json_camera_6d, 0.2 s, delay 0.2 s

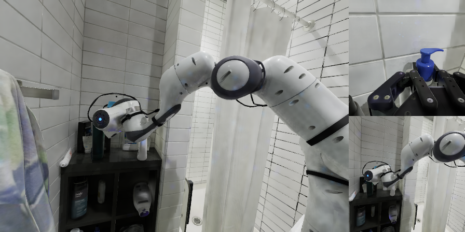R -261 49 800, 1 10 99, 99 10 -2, 31. Camera 583, 10 -99 -7
{"arm": {"position": [-0.261, 0.049, 0.800], "rotation": [0.105, -0.989, 0.100, 0.994, 0.104, -0.016], "gripper": 0.031}}

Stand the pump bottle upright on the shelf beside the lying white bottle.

{"arm": {"position": [-0.257, 0.029, 0.788], "rotation": [0.108, -0.989, 0.101, 0.994, 0.106, -0.021], "gripper": 0.000}}
